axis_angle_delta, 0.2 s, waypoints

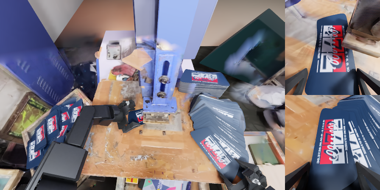R 371 -246 22, 77 30 -55, 50 -83 24, 80. L 589 121 13, 26 -73 -64, -94 -33 -1, 88. Camera 304 75 595, 58 2 -81, 1 -100 -2

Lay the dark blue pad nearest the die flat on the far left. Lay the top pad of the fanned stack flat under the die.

right position: 0.0 -0.3 0.8; rotation: -0.65 0.43 -0.63 0.9; gripper: 7.6
left position: -0.3 0.6 0.7; rotation: 0.56 0.83 0.01 0.5; gripper: 8.5
